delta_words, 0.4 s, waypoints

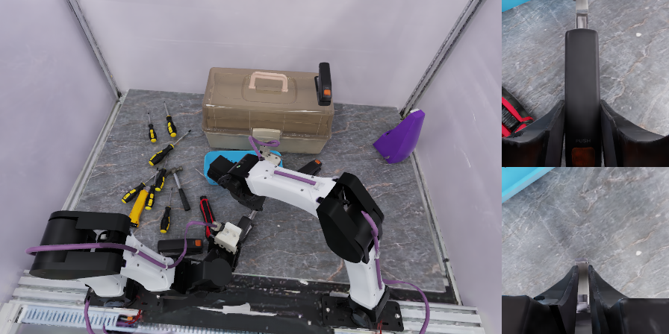R 30 778 397, 31 84 45, 87 -5 -49, 11. L -31 806 288, 47 32 83, 87 1 -49, 29. Camera 854, 1 83 55, 100 -1 0

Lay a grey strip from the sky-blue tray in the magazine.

R left 10 down 6 near 8 cw 1 tipleft 3 close 11 L right 0 close 29
